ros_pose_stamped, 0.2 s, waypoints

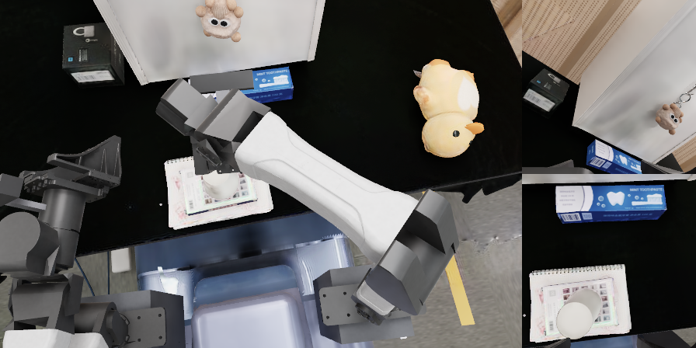R 253 -21 162, 41 -4 -91, -3 -100 3, 74. L 282 190 221, 99 -14 -4, -8 -76 65, 74. Camera 3 -48 830, 32 -2 -95, -11 -99 -2
right_pose: {position: {x: 0.2528, y: -0.0210, z: 0.1616}, orientation: {x: 0.977, y: -0.010, z: 0.212, w: 0.017}}
right_gripper: {position: 0.0740}
left_pose: {position: {x: 0.2818, y: 0.1899, z: 0.2210}, orientation: {x: 0.693, y: 0.203, z: 0.631, w: 0.283}}
left_gripper: {position: 0.0740}

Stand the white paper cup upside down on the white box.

right_pose: {position: {x: 0.2469, y: -0.0443, z: 0.1723}, orientation: {x: 0.980, y: -0.009, z: 0.200, w: 0.012}}
right_gripper: {position: 0.0736}
left_pose: {position: {x: 0.2819, y: 0.1899, z: 0.2212}, orientation: {x: 0.693, y: 0.203, z: 0.630, w: 0.284}}
